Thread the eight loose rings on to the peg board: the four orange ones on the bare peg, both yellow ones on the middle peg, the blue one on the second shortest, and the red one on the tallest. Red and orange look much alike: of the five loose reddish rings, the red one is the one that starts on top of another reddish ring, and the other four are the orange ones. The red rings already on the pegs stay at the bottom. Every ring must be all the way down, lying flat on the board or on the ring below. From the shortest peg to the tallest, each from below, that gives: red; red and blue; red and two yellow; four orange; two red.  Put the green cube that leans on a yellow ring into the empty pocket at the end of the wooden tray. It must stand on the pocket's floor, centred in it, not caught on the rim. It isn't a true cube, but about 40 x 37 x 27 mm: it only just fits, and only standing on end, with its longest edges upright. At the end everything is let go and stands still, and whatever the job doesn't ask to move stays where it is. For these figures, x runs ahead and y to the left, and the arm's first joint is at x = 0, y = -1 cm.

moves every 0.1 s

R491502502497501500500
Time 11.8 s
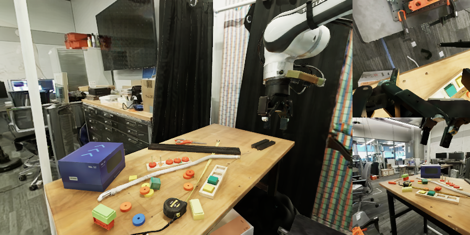C514 R585550393494596472412481456082e628468300

R483504503495501500500
R466508506492502499500
R452510511491503499500
R435513516490503498500
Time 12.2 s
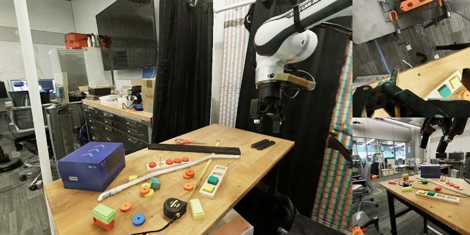C514 R576552393493594466412478458082e624467307

R422516521490503498500
R414519524490503497500
R412520526490503497500
R411521527490504497500
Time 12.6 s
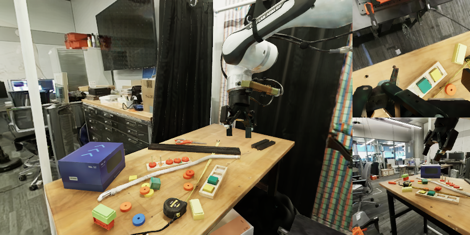C514 R552558396494590457411475462082e610465323

R411521528490504497500
R411520529490504497500
R411520528490503497500
R411519526489503497500
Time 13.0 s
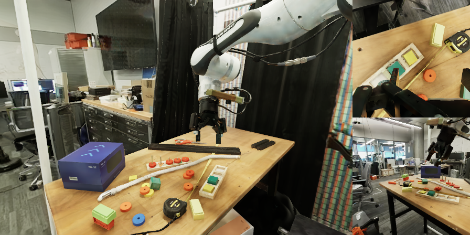C514 R526565402493586450410473466082e592470339

R411518524489502497500
R411518523488502496500
R411518523488502496500
R414526520488502496500
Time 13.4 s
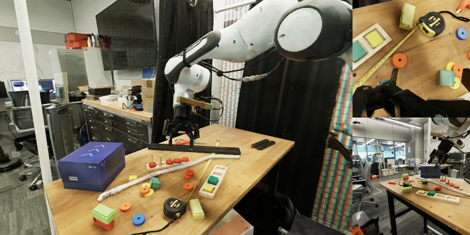C514 R501571406494582443409472470082e575482353

R417534517489502496500
R437541509489502496500
R455544502488502497500
R473537498488502497500
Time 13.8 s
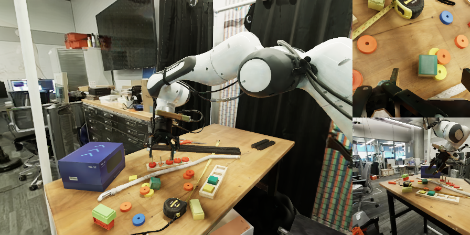C514 R483585407495576435407472474082e562500364

R484527496488502497500
R491514497489502498500
R494505499489503498500
R496498501491503499500
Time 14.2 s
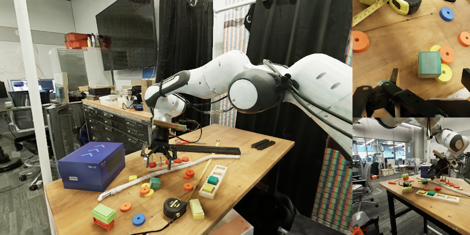C514 R480592406497571429407473477082e558509368

R496495502493502499500
R497494501495502500500
R497493500496502500500
R497493499496502499500
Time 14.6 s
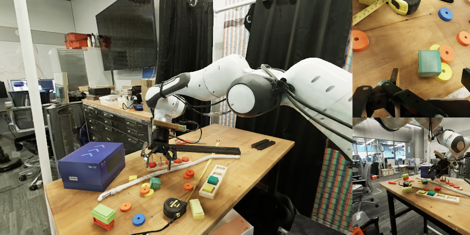C514 R480592406496569428406472478082e558511370

R497493499496502499500
R498495500497501500500
R499498501
hold
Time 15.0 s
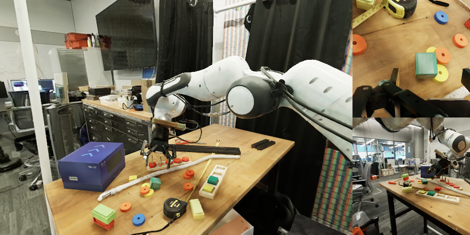C514 R480591406496567426406472480082e559513371

hold
hold
hold
hold
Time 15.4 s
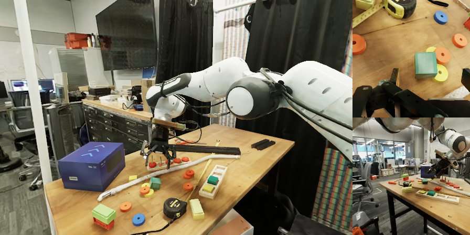C514 R479591406496567426406472480082e559513371

hold
hold
R500504496500500500472
R498509493500500500472
R497513490500500500474
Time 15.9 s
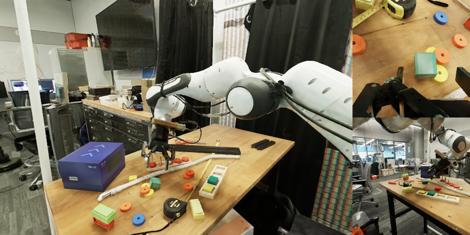C514 R479591405496566425406472480065e558513371

R497518487500500500485
R496520487501500500494
R495522489
R495521490
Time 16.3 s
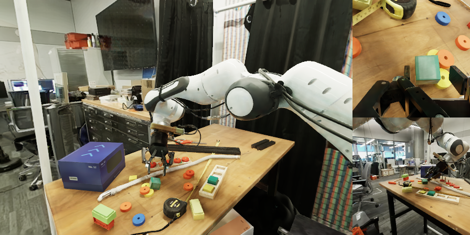C514 R479595402497565424406473480054e557514371

R495520492502500502500
R496517494
R497514495501500503500
R498511497502499503500
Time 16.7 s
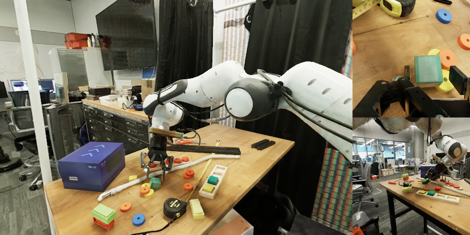C514 R478599400497565424406473481054e557514370

R499509499502499503500
R499507500502499503500
R498507500502500503500
R498507500502500503500
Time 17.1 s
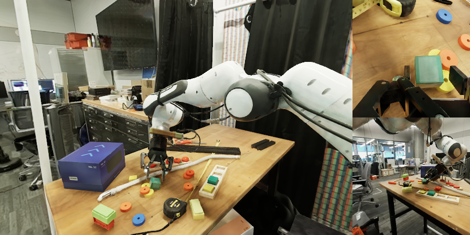C514 R478599400497564424406473480054e557514370

R499507500503500502500
R500506500
R500502499
hold
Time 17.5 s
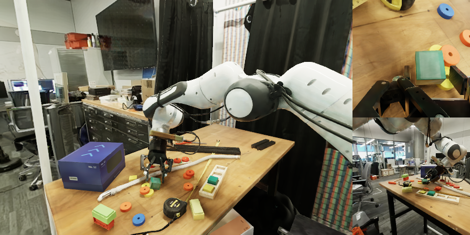C514 R477601400496565425406471480054e556514370

R502497499
R503496500
R503497500
R503499501
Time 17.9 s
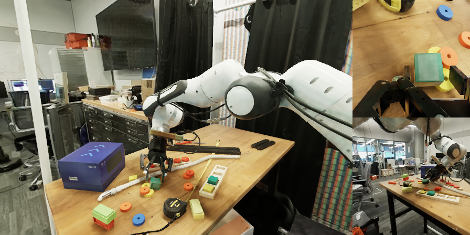C514 R477600400496566425406471480054e557513369

R502501501
R501502501
R500502500
hold
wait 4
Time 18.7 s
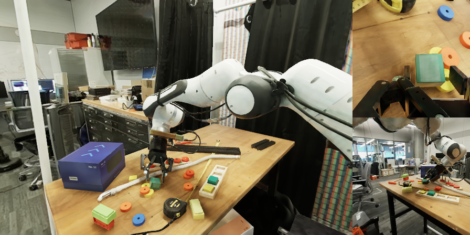C514 R477600399496566425406471480054e557512369

R500500501500499500460
R500500500500499500460
R500500500500499500460
R500500500500500500460
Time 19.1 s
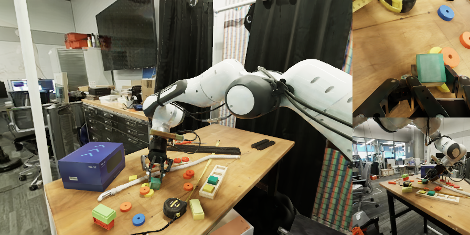C514 R477600399496566425406471480037e557512369

R500500500500500500464
R500500500500500500464
R502492501500500500464
R503485501
R505471502501500502490
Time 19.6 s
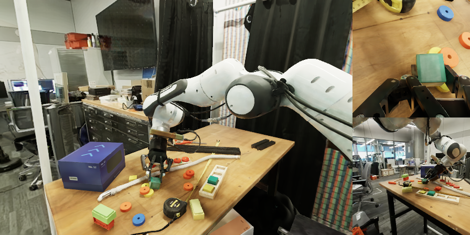C514 R477599400496567425407471480037e557511368

R508457502502500503490
R520444504506499509490
R533436505509499514490
R553448509516499521490
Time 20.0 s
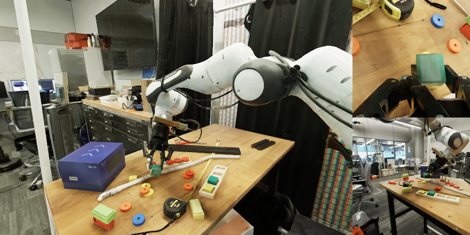C514 R480586404490572431410463475037e562501365

R568462510522499526490
R580479508526498528490
R588493500527497528490
R593507491527497525490
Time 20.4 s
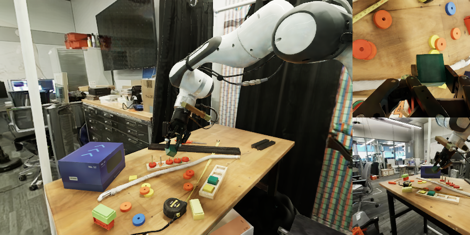C514 R497574417468583454425448458037e579480352

R592516485527497524490
R589518485529496523490
R583512492533496523490
R575511499536497522490
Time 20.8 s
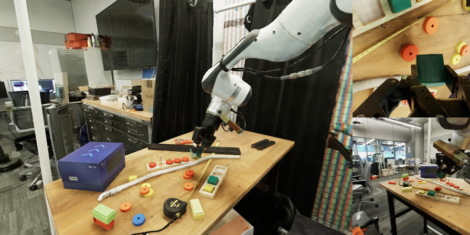C514 R522581420450584478441449438037e596469338

R571513504538497520490
R559520503538497517490
R547524502535498513490
R530518500526499508490
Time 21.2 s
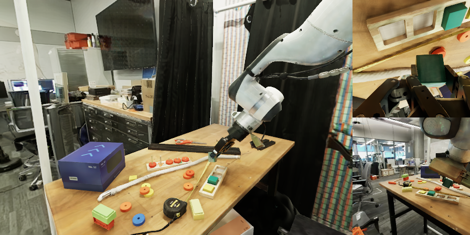C514 R539588422436576506451465420037e605466330

R521516501521500505490
R515512504520500505490
R513509505517500504490
R513510505513501503490
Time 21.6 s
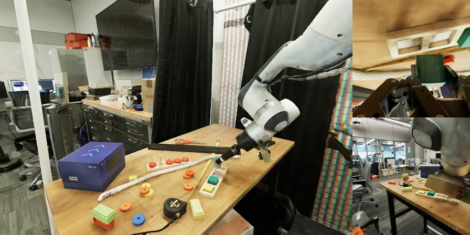C514 R543592422432571517454476415037e606466330

R510508506508501501490
R507506507505501500490
R504503507
R502501506
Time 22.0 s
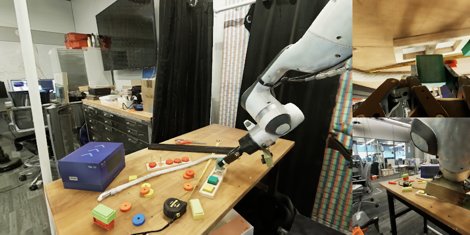C514 R546595422431570521455481413037e605466331

R502500506
R502499507
R502500506
R501500505
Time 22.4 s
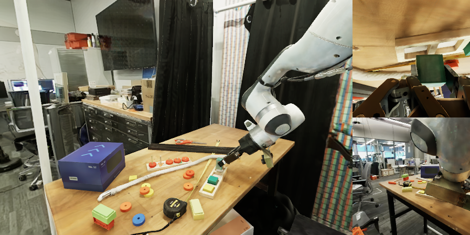C514 R546595423431569522454482413037e605466331

R501500504
R501500504
R501500503
R500500502
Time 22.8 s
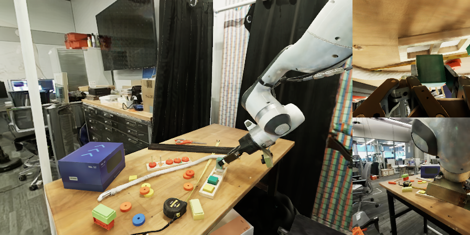C514 R546595424432569523453482413037e605466331

hold
hold
hold
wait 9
R500504499499501501490
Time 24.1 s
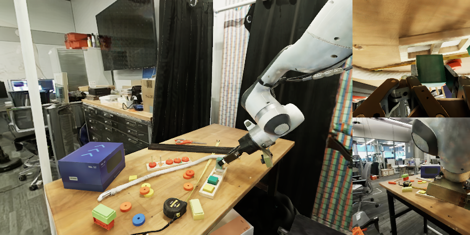C514 R546595424432569523453482414037e605466332

R500508499498502502490
R500511499
R500513499
R500511500
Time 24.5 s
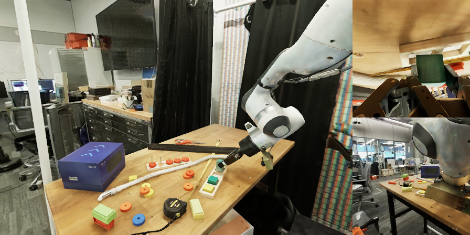C514 R546598424432569524451481415037e603466333

R500508502
R501504505
R502503506
R502503506
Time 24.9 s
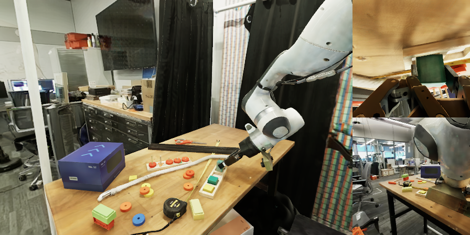C514 R547599425432569524451481415037e603467335

R503503506
R502503504503499499490
R501504503505499497490
R500504501508499496490
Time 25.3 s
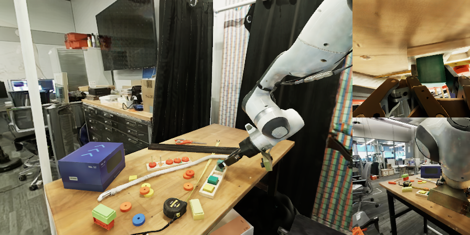C514 R547599426432568526451484414037e602467336

R500505499510499494490
R499506496510499493490
R499507493509499492490
R500506492506499494490
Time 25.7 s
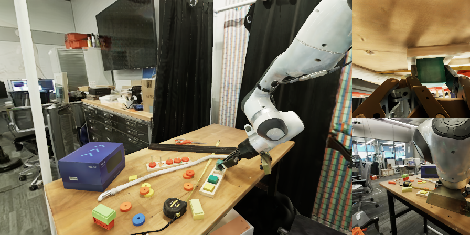C514 R547600427435568532451494413037e601467335

R500504493503500496490
R501503494501500497490
R502502495
R501502494
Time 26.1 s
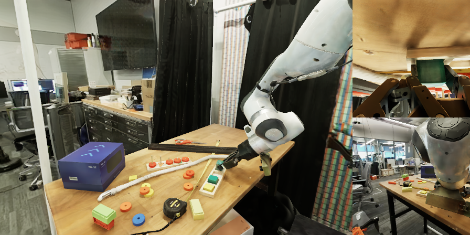C514 R547600427436569534451496413037e601467335

R501502494
R501502494
R501502495
R501501495
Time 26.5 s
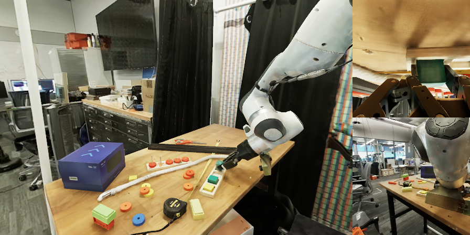C514 R547601426437570534451498413037e601467335

R501501495
R501501496
R501501496
R501501497
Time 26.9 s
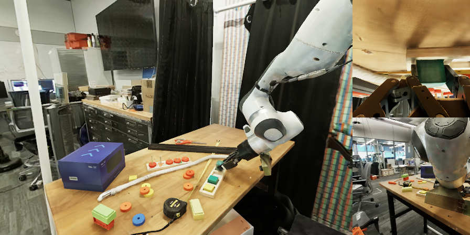C514 R547601426437570534451498413037e601467335

R501501497
R501501497
R501501498
R501501498
R501501499
hold
R500500501500500500540
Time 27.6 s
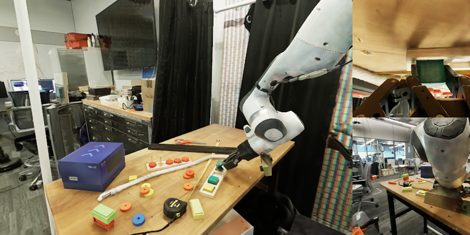C514 R547601425437570534451498413037e601467334

R500499504500500500540
R500498503500500500540
R500494506500500500537
R502483507501500500528
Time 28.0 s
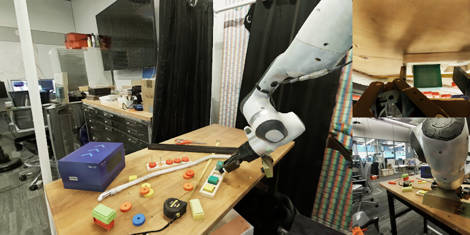C514 R547602424437571533451497413068e601467334

R504474506501500501519
R499458503501498498510
R494444499501497495500
R474448498501492486500
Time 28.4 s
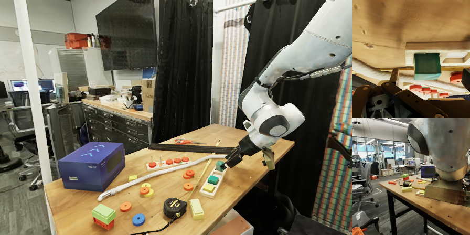C514 R548595424441575530454499411083e605466329

R460457496501488480500
R460471497501490482500
R461488499500489481500
R470498503499490483500
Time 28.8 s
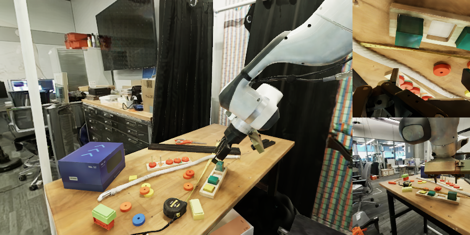C514 R537587420453585523468508406083e606465323

R468504507498488480500
R473507510497490482500
R465518509494485476500
R460527506490480470500
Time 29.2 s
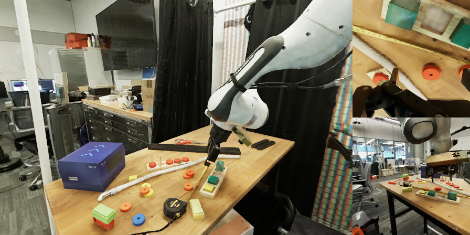C514 R528589417470594516487513402083e601466327

R458533506488480470500
R458537509488482472500
R466534512490488479500
R472529513492492484500
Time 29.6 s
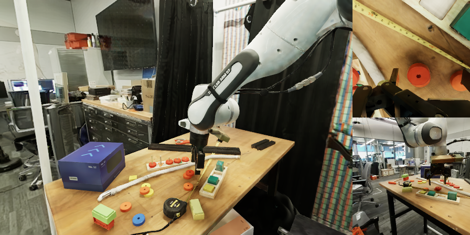C514 R518597415491599505508506400083e590469337

R480521513494496490500
R486513511496499494500
R492506510497501496500
R496501509498501497500
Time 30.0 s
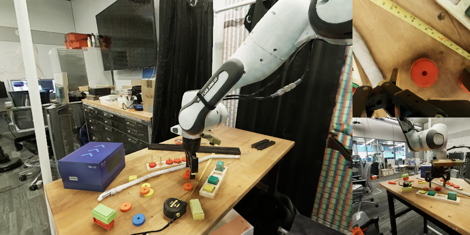C514 R513603416497600501512502401083e584473343

R498498507498502497500
R499498507498502497500
R499498506498502497500
R500499506498502497500
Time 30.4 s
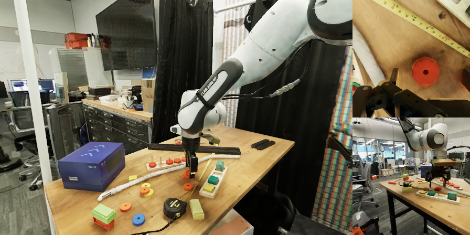C514 R513603416497600501512501401083e583473344

R499500506499501497500
R500501505
R500502503
R501501502
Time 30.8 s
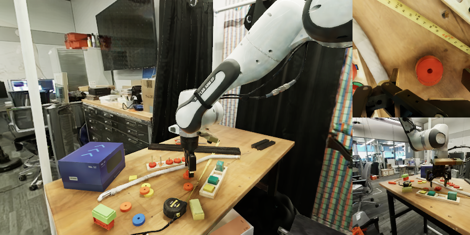C514 R512603418500600500511500401083e582474345

hold
hold
hold
R500499498
R501499498
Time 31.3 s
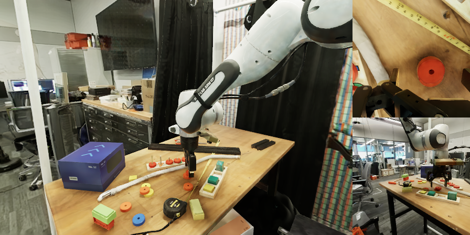C514 R512603418500600500511500401083e582475345

hold
hold
hold
hold
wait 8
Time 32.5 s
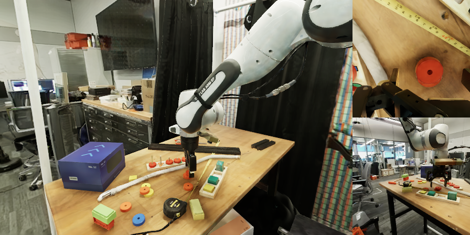C514 R513603418500600500511500401083e583474345

hold
hold
hold
hold
R500500501500500500460
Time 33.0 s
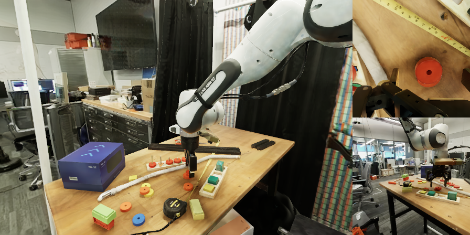C514 R513603417500600500511500401083e583474345

R500500500500500500460
R500500500500500500460
R500500500500500500460
R500500500500500500460
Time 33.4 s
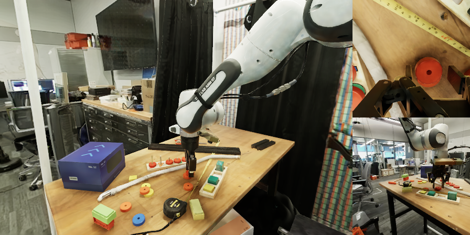C514 R513603417500600500511500401046e583474345

R500500500500500500460
R500500500500500500460
R500500500500500500465
R499494500500500500465
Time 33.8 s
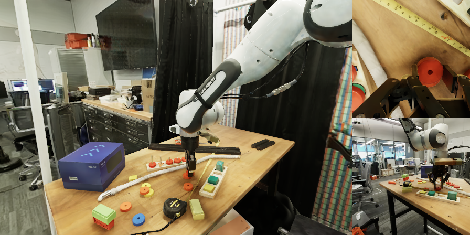C514 R513603417500600500511500401035e583474345

R498488500500500500465
R496474501500499500490
R495461501499497500490
R485444504499496500490
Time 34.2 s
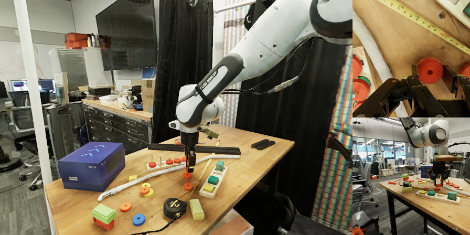C514 R512596418500600501512501401035e584473343

R475432506499495500490
R453443512499494500490
R434459516499493500490
R421484522499493499490
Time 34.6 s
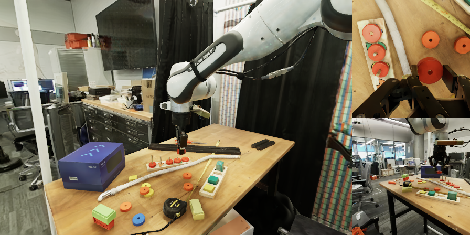C514 R501577421498600502517502401035e584473341

R413505528498494498490
R421522532497495498490
R431530534497496498490
R447531531498496498490
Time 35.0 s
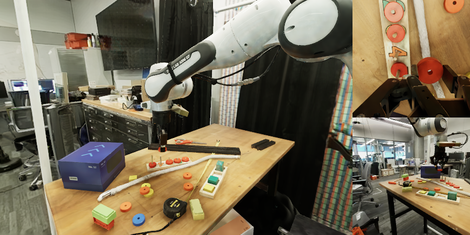C514 R482579427499600502522502403035e572482351

R458527527498496499490
R468521520498495499490
R474516515498494499490
R479513510498495499490
